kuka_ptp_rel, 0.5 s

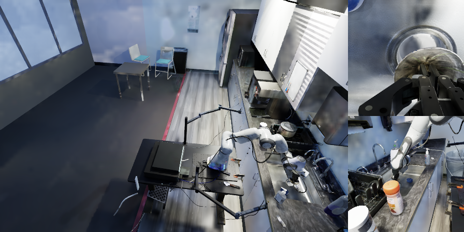R joints -8 50 0 -96 1 158 -7, 712 -90 -92, 20 0 -98, 3 100 0, 10. Camera -367 -1227 1500, -9 79 -61, 99 12 0

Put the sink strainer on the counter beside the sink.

PTP_REL {A1 -1.46, A2 -11.12, A3 0.23, A4 -9.76, A5 0.26, A6 -1.34, A7 -1.46}
GRIP(0.2)
